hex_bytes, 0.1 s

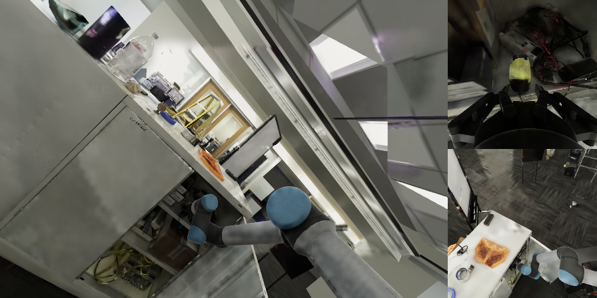R 174 465 804, 1 77 64, 100 0 -1, 57. Camera 184, 6 5 100, 68 -73 0

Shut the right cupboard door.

7EA7FD7AE80080080052A
